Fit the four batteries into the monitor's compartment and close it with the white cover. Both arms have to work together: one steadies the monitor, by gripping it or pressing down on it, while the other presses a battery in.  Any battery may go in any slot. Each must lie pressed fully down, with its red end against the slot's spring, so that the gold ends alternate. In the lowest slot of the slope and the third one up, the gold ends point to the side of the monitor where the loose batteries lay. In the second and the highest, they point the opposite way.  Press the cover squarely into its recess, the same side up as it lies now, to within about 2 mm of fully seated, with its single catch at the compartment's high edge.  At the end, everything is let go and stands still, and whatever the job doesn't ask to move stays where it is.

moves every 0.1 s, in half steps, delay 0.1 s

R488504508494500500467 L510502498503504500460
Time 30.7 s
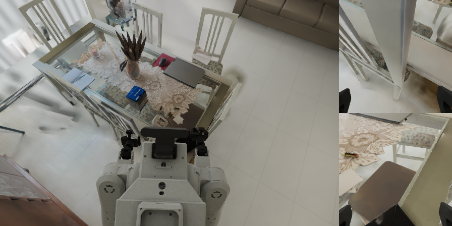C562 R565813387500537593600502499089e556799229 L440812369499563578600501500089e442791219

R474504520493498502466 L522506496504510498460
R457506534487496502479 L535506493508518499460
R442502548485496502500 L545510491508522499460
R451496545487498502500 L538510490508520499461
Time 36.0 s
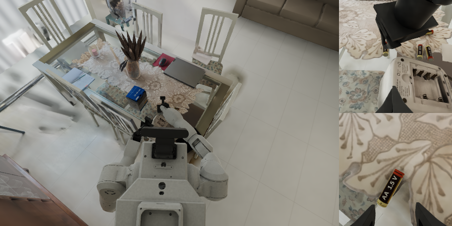C562 R491842446486588545599510512041e563790334 L476824408544538582588500452000e427805258

R490528518e498478530 L510528495
R498510514 L504516498
R504506514 L501514498
R499510510 L504518498
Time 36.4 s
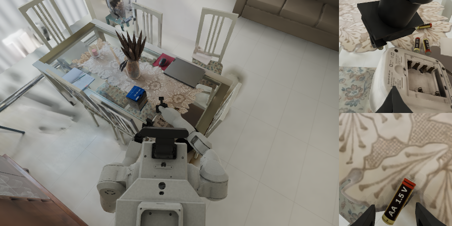C562 R489845448485588545599510513041e562788338 L477828408544537582588500452000e429806257

R501514508 L504522498
R499508504e508486515 L503514497
R494502500e512486516 L500512497
L500516497
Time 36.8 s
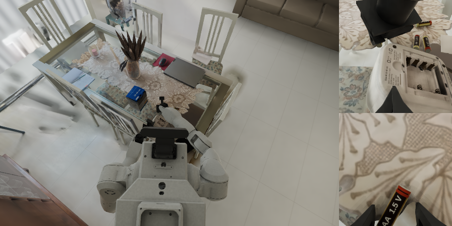C562 R488847449485588545599510513041e563786340 L478830408544537582588500452000e429806257

R505500504 L500516497
R506504502 L498518496
R503504500 L498522496
Re511492509 L498520496
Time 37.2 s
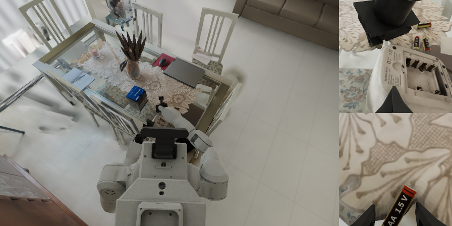C562 R489847449485588545599510513041e563785341 L478830408545535582588500452000e429806257

Re509492508 L498520496
R505496504 L498520496
L498520496
R498502496 L498520496
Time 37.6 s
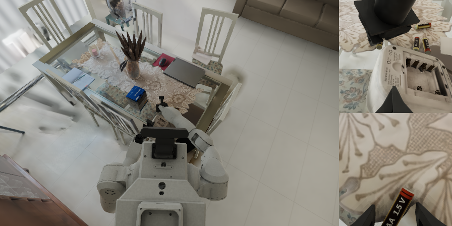C562 R489846450485588546599510512041e564785342 L478830408545535582588500452000e429806257

R498502496 L497520497
L498518496
L498518496
L497518497
L498520496
L498518496
L498520496
L498520496
R500500500500500500495 L498520496
R500500500500500500495 L498518496
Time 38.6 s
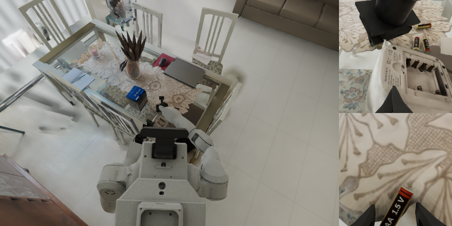C562 R489847450485588545599510512039e565785342 L478830408545535582588500452000e429806257

R499500502500500500490 L498520496
R500500500500500500490 L498518496
R498500499500500500490 L498518496
R499500502500500500490 L498520496
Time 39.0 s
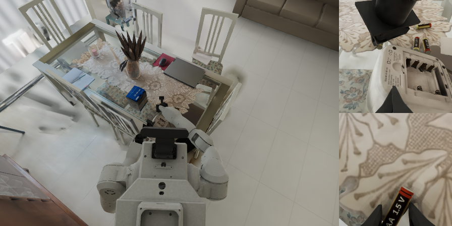C562 R489847450485588545599510512024e565785342 L478830408545535582588500452000e429806257

R500500500500500500490 L497518497
R500500500500500500490 L498518496
R500500500500500500493 L498520496
R500500500500500500493 L498518496
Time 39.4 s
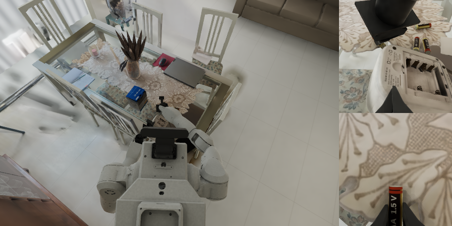C562 R489847450485588545599510512014e565785342 L478830408545535582588500452000e429806257

R499500502500500500495 L498518496
R500500500500500500495 L498518496
R500500500500500500505 L498518496
L498520496
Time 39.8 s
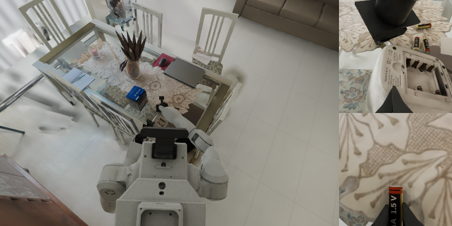C562 R489847450485588545599510512014e565785342 L478830408545535582588500452000e429806257

L498518496
L498518496
L498518496
L497520497
L498520496
L498518496
L498520496
L498518496
L498518496
L498520496
L498518496
R500488500 L498518496
R500476500 L498520496
R498464493501488498500 L498520496
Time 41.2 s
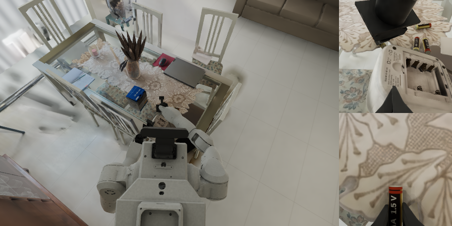C562 R489846449486588545599509512014e566784342 L478830408545535582588500452000e429806257

R496456489503478497500 L497518497
R508460488505470494500e563470523 L498518496
R513466488508466494500e573458529 L498520496
R519468487507464495500 L498520496
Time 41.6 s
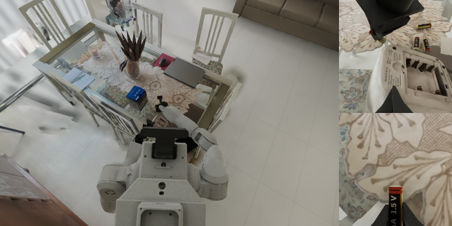C562 R487840444478588543594507532014e574781344 L478830408545535582588500452000e429806257

R523468491508466494500 L498520496
R521472491510464495500 L498518496
R512476484510462498500e569436533 L498518496
R513480482510464498500e566430537 L498520496
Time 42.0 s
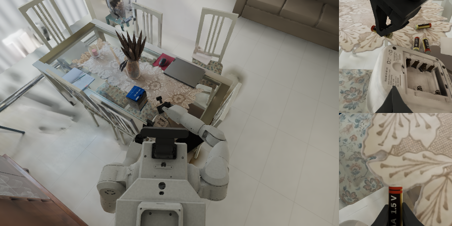C562 R489836440470587540583503556014e586772349 L478830408545535582588500452000e429806257

R518470492513464498500 L498520496
R520464501514464496500 L498518496
R515466498513466498500 L498518496
R509474487510464498500 L498518496
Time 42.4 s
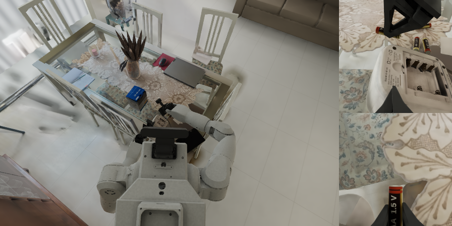C562 R491832438461584537566498575014e596761353 L478830408545535582588500452000e429806257

R507476482508464499500e534442522 L498520496
R512480484510464498500e531448516 L498520496
R512476486510462498500 L498518496
R509470492511464499500 L498518496
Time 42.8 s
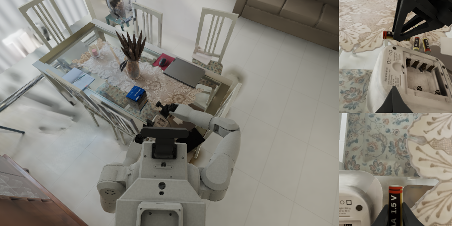C562 R492831431453584528543494590014e602753356 L478830408545535582588500452000e429806257

R506468490511464499500e521478500 L498518496
R506476484510464498500e519492493 L498520496
R507486477508464499500 L498520496
R508496470506462500500 L498518496
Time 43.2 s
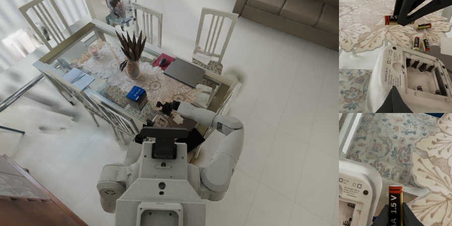C562 R493826429447582521518486597014e605748357 L478830408545535582588500452000e429806257

R508492475507462501500e515502489 L498518496
R509486489510464504500e513514485 L498518496
R511494491508468507500 L498520496
R513516469502464504500 L497520497
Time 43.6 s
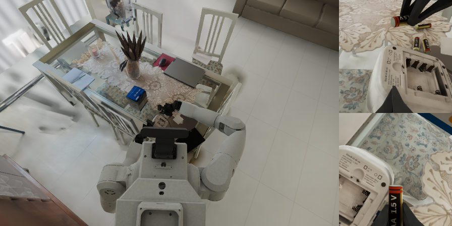C562 R493823426442580512495481598014e608748356 L478830408545535582588500452000e429806257

R512512474505464504500e505516488 L497518497
R504500480506464505500e501524487 L498518496
R499498480505464510500 L498520496
R502512467503462505500 L498520496
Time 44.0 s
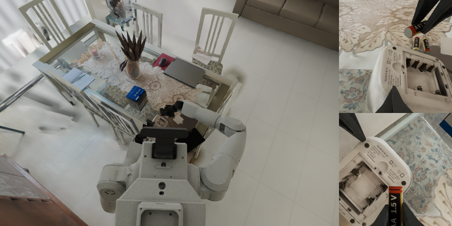C562 R495825421437578499470477593014e608750354 L478830408545535582588500452000e429806257

R505508473506462505500 L498518496
R503502476505462507500e490520494 L498518496
R501496480505462507500e487526494 L498518496
R500500482506464508500 L498518496
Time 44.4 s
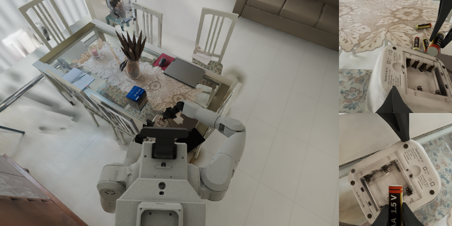C562 R497825416436575483446472579014e607751354 L478830408545535582588500452000e429806257

R505514467503462505500 L497520497
R502510470503462505500 L498520496
R503504476505462507500 L498520496
R500508476505466507500e480520499 L498518496
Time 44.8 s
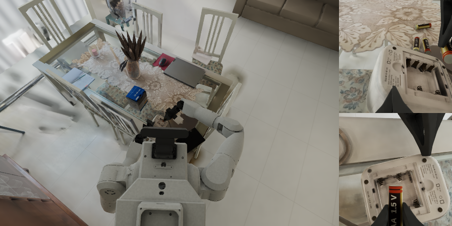C562 R498828409440573468428468561014e605753354 L478830408545535582588500452000e429806257

R498512477505470504500e480526496 L498518496
R493510483502482504500 L498518496
R490518484499490502500 L498518496
R489518491499494502500 L498520496
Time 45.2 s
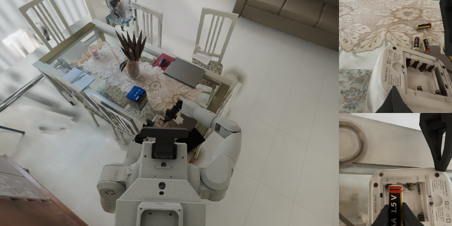C562 R498829407443573461421465549014e602755354 L478830408545535582588500452000e429806257

R491516495502494501500 L498520496
R490514496 L498520496
R491514495 L498518496
R490512496 L498518496
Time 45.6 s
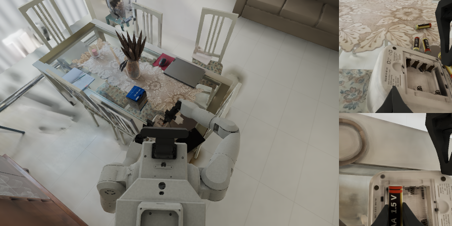C562 R497832407444573461420464547014e600757355 L478830408545535582588500452000e429806257

R493510496 L497520497
R493508496e492514493 L498520496
R495504496e495514493 L498518496
R495504493 L498518496
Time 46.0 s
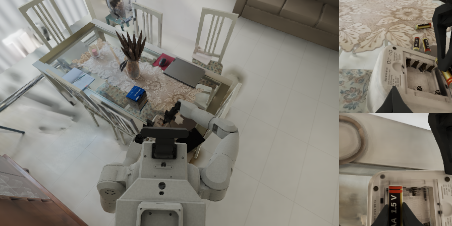C562 R497833407444573461419464547014e599758354 L478830408545535582588500452000e429806257

R498502496 L498520496
L498518496
L498520496
L498520496
L498520496
L498518496
L498518496
L498520496
L498520496
L498518496
L498518496
R497508500 L498520496
R496516499 L498520496
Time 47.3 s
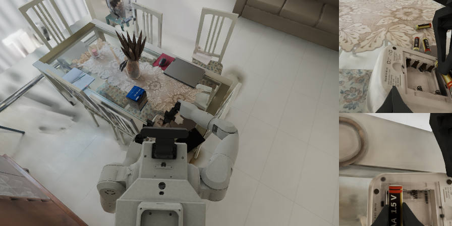C562 R496834406445573460419464547014e598759354 L478830408545535582588500452000e429806257

R497514497 L498518496
R498514499 L498518496
R500514503499498502500 L498520496
R502516507 L498518496
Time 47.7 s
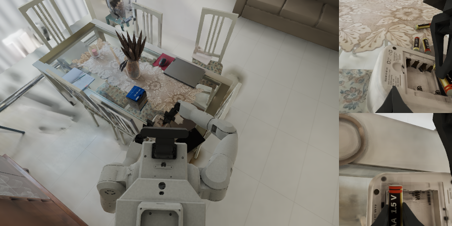C562 R496836406445573460419464546014e597760354 L478830408545535582588500452000e429806257

R500512503 L498520496
R500508503 L498520496
R505506507 L498518496
R503504505 L498518496
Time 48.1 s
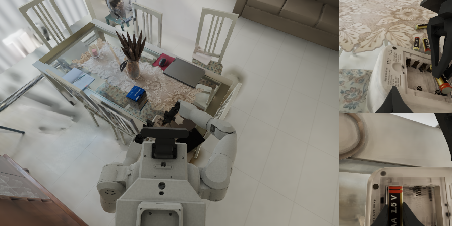C562 R496838408445573459419464546014e596760354 L478830408545535582588500452000e429806257

L498520496
L498518496
L498520496
L498520496
L498518496
L498518496
L498518496
L497518497
L498520496
L497518497
L498520496
L498520496
R500500500500500500514 L498518496
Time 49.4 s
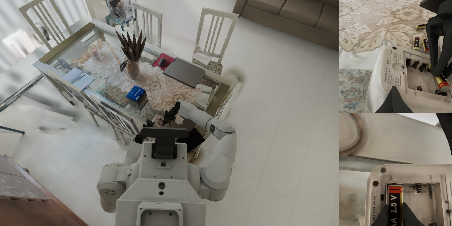C562 R496838408444573459419464546014e595761354 L478830408545535582588500452000e429806257

R500500500500500500505 L498518496
L498520496
L498518496
L498520496
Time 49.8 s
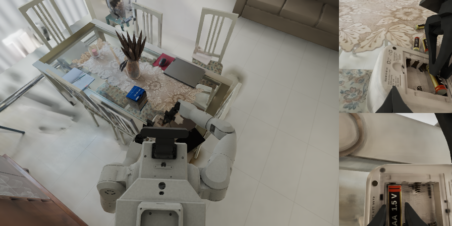C562 R496837408444572459419464546019e596760354 L478830408545535582588500452000e429806257

L498520496
L498518496
R502488491504502498500 L498518496
R503478484510506495500 L497518497
R499480480514508493500 L497518497
R503492487516508490500 L498520496
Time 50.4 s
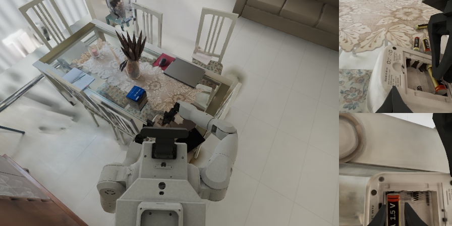C562 R495836405445575463419464546018e598760353 L478830408545535582588500452000e429806257

R501498490516508490500 L498520496
R499498492510504495500 L498518496
R500496497 L497518497
R502500501 L497520497
